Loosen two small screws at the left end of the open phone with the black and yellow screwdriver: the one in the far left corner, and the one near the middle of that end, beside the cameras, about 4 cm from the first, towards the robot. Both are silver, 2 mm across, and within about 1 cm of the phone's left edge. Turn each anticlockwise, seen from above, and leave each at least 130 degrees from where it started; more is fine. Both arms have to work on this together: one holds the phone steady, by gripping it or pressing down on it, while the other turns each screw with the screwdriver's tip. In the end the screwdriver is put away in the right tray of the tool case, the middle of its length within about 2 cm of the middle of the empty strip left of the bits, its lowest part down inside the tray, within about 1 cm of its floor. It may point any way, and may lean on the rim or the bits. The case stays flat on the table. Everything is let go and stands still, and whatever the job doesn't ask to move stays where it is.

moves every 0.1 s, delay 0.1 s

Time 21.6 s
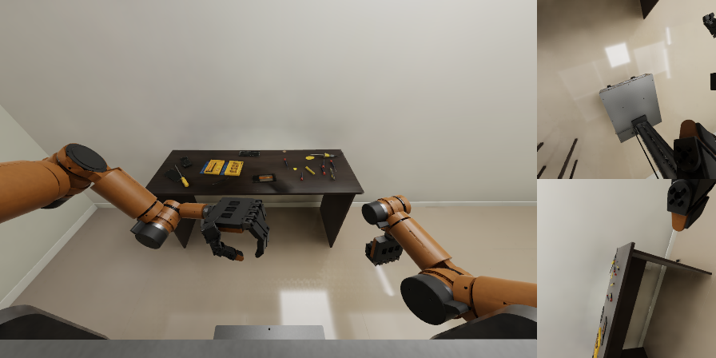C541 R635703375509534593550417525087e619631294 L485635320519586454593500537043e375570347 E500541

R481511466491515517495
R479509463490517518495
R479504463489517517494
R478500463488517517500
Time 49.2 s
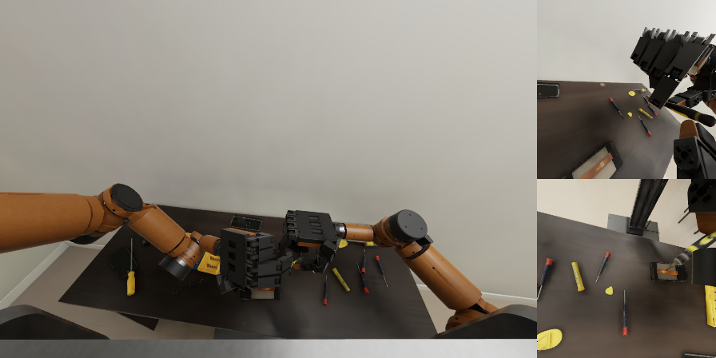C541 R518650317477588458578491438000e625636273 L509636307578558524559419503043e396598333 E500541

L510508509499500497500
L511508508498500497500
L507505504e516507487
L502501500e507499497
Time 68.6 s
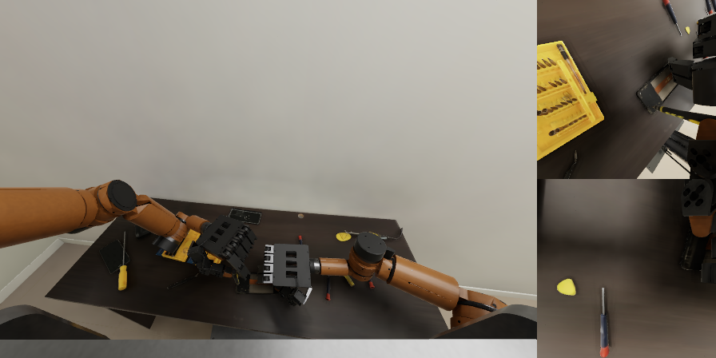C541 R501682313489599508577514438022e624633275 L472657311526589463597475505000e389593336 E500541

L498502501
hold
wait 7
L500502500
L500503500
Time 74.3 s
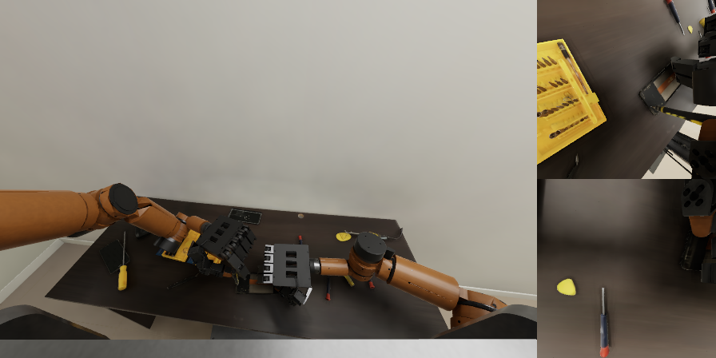C541 R501682313489599508577514438022e624633275 L471658311526589463597474505000e390595335 E500541

hold
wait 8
L500501500
L500502500
L500502500
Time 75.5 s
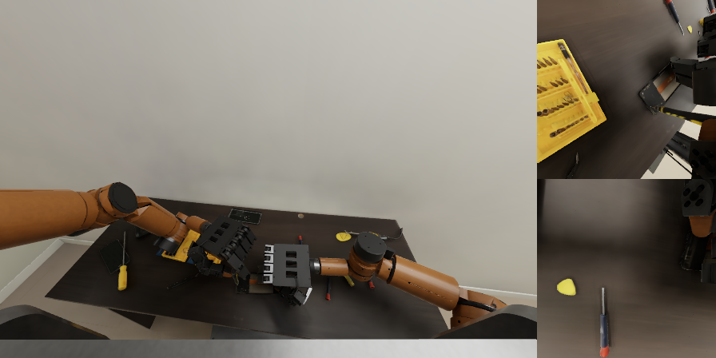C541 R501682313489599508577514438022e624633275 L471658311525590463597475505000e389595335 E500541

L501502500
hold
hold
hold
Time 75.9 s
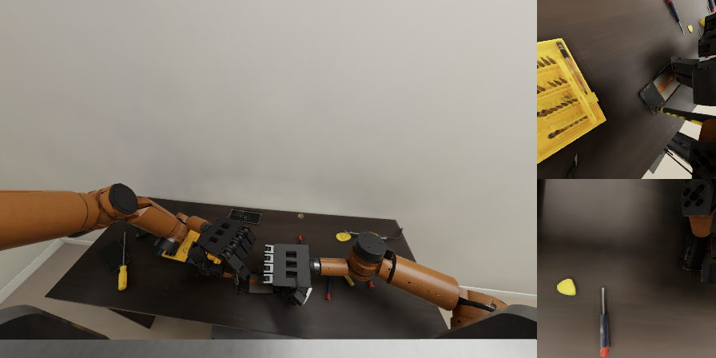C541 R501682313489599508577514438022e624633275 L471658311525589463597475505000e390595334 E500541

hold
hold
hold
hold
hold
L500501500
L500502500
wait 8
L500501499500498500500
L500501499500497500500
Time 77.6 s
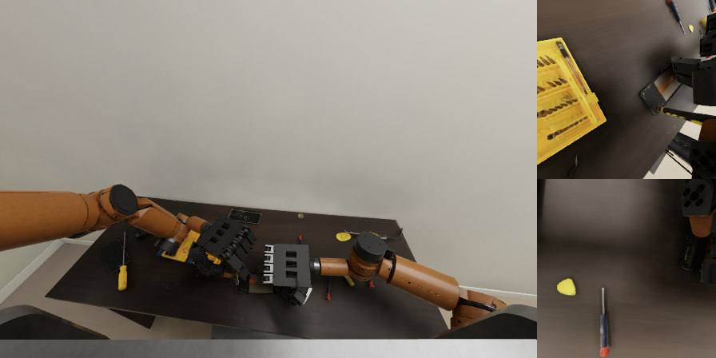C541 R501682313489599508577514438022e624633275 L471659311526589464596474506000e389596334 E500541

L499500500500495500500
L499500500500493500500
L498500500500491500500
L499501501500489500500
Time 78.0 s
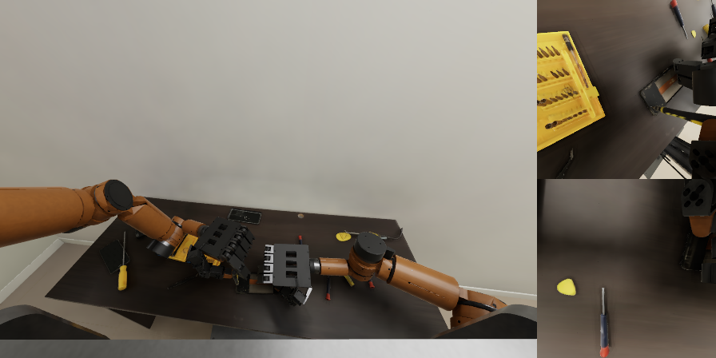C541 R501682313489599508577514438022e624633275 L471659311529589466596474514000e385593337 E500541

L499501500499489501500
L499501500500489501500
L499500500500489500500
L499500499499489500500
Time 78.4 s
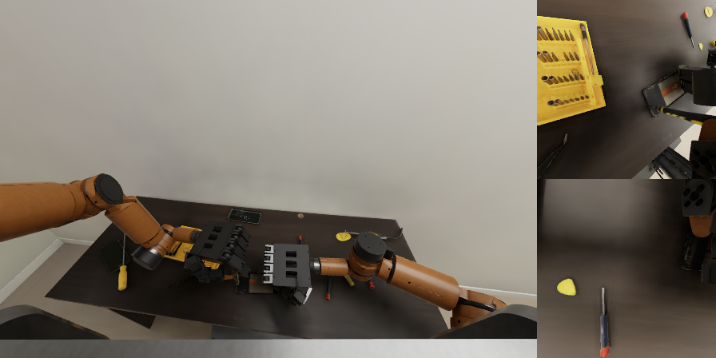C541 R501682313489599508577514438022e624633275 L471659311534590472592474530000e379590339 E500541

L498501500499489500500
L498501500499490500500
L499501500500490501500
L499501500500489501500
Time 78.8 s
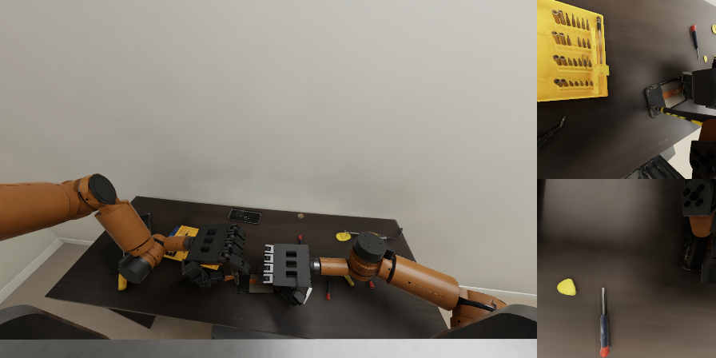C541 R501682313489599508577514438022e624633275 L471659312539589478586474544000e374590339 E500541

L499500499499491500500
L499501499499492501500
L499501500499495501500
L499500500500497500500
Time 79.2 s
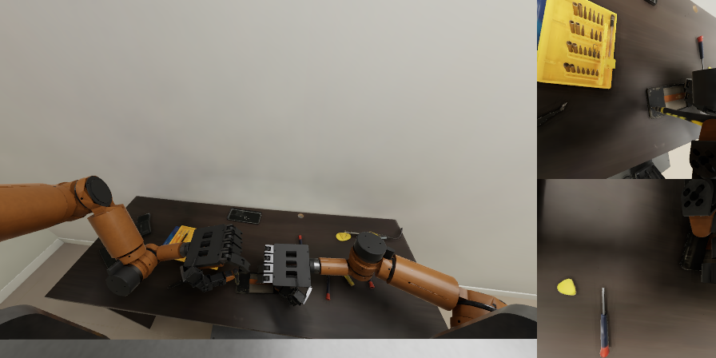C541 R501682313489599508577514438023e624633275 L471659312541590483579474555000e371592339 E500541

hold
hold
hold
hold
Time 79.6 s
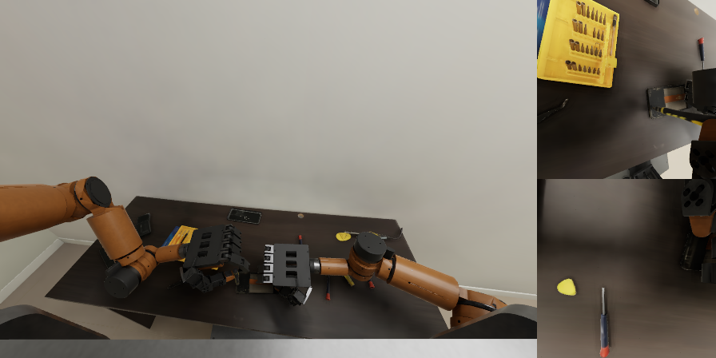C541 R501682313489599508577514438023e624633275 L471659312542589484578474557000e370592338 E500541

hold
hold
hold
hold
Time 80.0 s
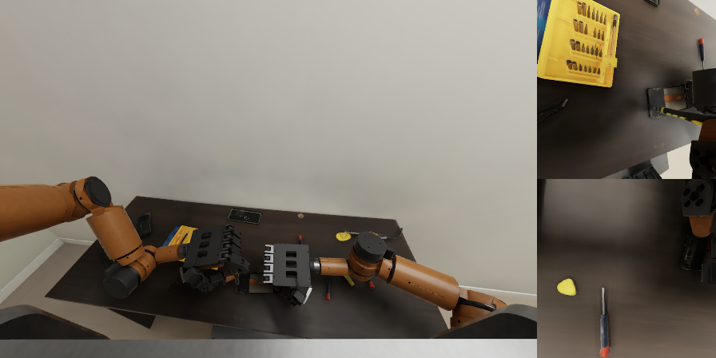C541 R501682313489599508577514438023e624633275 L471659312542590484578474557000e370592338 E500541

L500501500500498500500
L500500500500497500500
L500500499499495500500
L500501499500492500500
L500501500500490500500
